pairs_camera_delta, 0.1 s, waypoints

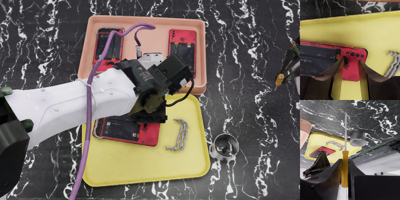R 296 -51 641, -22 56 80, 56 74 -37, 10. L -4 42 727, 1 6 100, 100 -1 -1, 27. Camera 710, 0 -44 -90

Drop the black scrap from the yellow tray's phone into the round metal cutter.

R: rotation rx=+0.2 ry=+0.6 rz=+0.4 grip=-10 | L: position x=-6 y=+9 z=+12 rotation rx=-1.0 ry=-1.4 rz=-0.4 grip=-1
